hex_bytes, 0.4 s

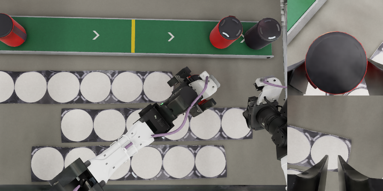R 365 787 25, -10 87 48, 98 1 18, 19. L 197 818 107, 66 53 53, 62 0 -78, 91. Camera 878, 3 99 10, 100 -3 0

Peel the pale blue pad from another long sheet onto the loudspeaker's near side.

8187CA7C77F97EF7E1CEA88D7D857A80F804814000
